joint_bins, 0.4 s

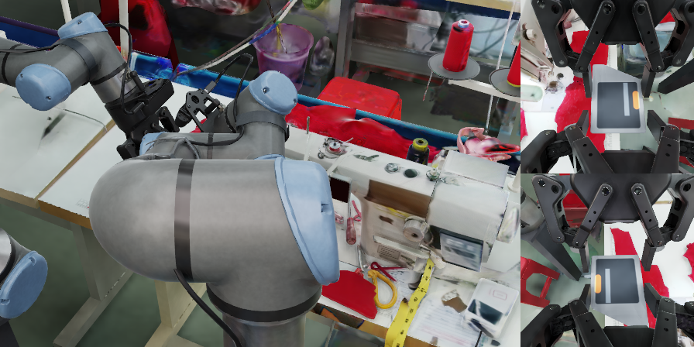R joints -45 -103 -108 -40 124 -61, 412 125 212, -21 58 -79, 94 35 1, 68. L joints -72 -71 -130 -68 60 87, 399 159 211, 17 -47 -87, -94 -34 0, 74. Camera -138 -634 1032, 53 53 -66, 71 -70 0

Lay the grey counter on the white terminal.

128 128 128 128 128 128 117 134 134 135 111 128 135 255
